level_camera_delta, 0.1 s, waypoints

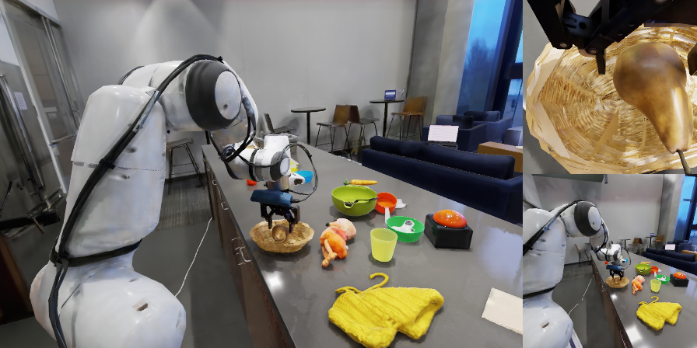R 34 492 814, -1 100 -1, 89 0 -46, 77. Camera 552, -2 32 95, 100 7 0

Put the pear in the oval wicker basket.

R501480501501500499511
